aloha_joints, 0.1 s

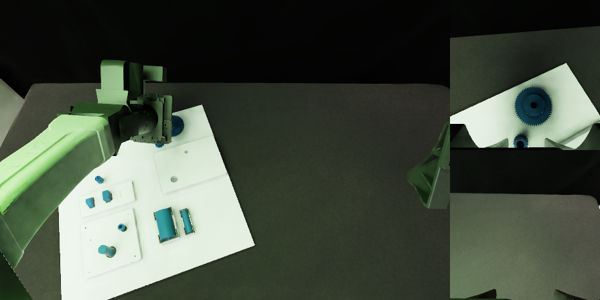R joints 0 73 72 -42 0 0, 336 -252 232, 73 -1 -68, -1 -100 1, 74. L joints -5 123 92 -21 1 1, 518 205 50, 61 -6 -79, -10 -99 0, 46. Camera 201 32 567, 47 3 -88, 1 -100 -2
[-0.081, 2.144, 1.609, -0.373, 0.013, 0.014, 0.63, 0.000, 1.269, 1.262, -0.740, 0.004, -0.004, 1.00]

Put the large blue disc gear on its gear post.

[-0.102, 2.170, 1.653, -0.314, 0.006, 0.002, 0.62, 0.000, 1.269, 1.262, -0.740, 0.004, -0.004, 1.00]
